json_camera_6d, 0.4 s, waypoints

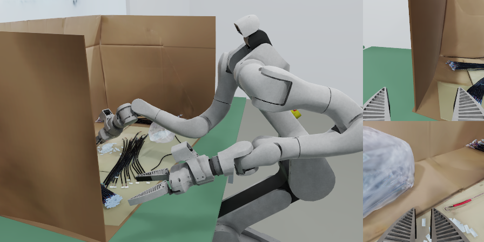R -420 109 1710, -55 42 73, 70 -24 67, 27. L -137 206 1017, -94 30 15, 4 -35 94, 119. Base. Camera 718, 0 -94 -34
{"right": {"position": [-0.420, 0.109, 1.710], "rotation": [-0.455, -0.876, 0.160, 0.702, -0.242, 0.670], "gripper": 0.027}, "left": {"position": [-0.137, 0.206, 1.017], "rotation": [-0.337, -0.887, -0.316, 0.039, -0.349, 0.936], "gripper": 0.119}, "base": [0.000, 0.000, 0.000]}

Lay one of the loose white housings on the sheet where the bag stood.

{"right": {"position": [-0.420, 0.116, 1.713], "rotation": [-0.460, -0.873, 0.160, 0.701, -0.246, 0.670], "gripper": 0.015}, "left": {"position": [-0.137, 0.205, 1.017], "rotation": [-0.337, -0.887, -0.316, 0.039, -0.349, 0.936], "gripper": 0.119}, "base": [0.000, 0.000, 0.000]}
